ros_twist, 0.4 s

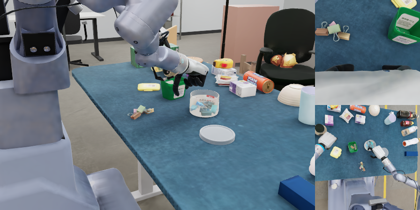R 410 -34 83, -19 53 -83, 85 52 13, 50, tips -21 91 123, -37 133 142, -32 79 89, -45 82 71, -59 81 57. L 448 288 130, -19 -20 -96, 83 -55 -5, 53, tips -3 90 126, 14 134 146, 18 81 91, 33 83 75, 50 82 65. Camera -15 -868 413, 35 86 -38, 93 -38 0

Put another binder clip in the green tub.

right_twist: {linear: {x: -0.139, y: 0.017, z: -0.034}, angular: {x: 0.23, y: 0.01, z: -0.10}}
right_gripper: {position: 0.057}
right_thumb: {thumb_x: 0.000, thumb_y: 0.000, thumb_z: 0.000}
right_index: {index_x: 0.000, index_y: 0.000, index_z: 0.000}
right_middle: {middle_x: 0.000, middle_y: 0.000, middle_z: 0.000}
right_ring: {ring_x: 0.000, ring_y: 0.000, ring_z: 0.000}
right_little: {little_x: 0.000, little_y: 0.000, little_z: 0.000}
left_twist: {linear: {x: 0.000, y: 0.000, z: 0.000}, angular: {x: 0.00, y: 0.00, z: 0.00}}
left_gripper: {position: 0.057}
left_thumb: {thumb_x: 0.000, thumb_y: 0.000, thumb_z: 0.000}
left_index: {index_x: 0.000, index_y: 0.000, index_z: 0.000}
left_middle: {middle_x: 0.000, middle_y: 0.000, middle_z: 0.000}
left_ring: {ring_x: 0.000, ring_y: 0.000, ring_z: 0.000}
left_little: {little_x: 0.000, little_y: 0.000, little_z: 0.000}
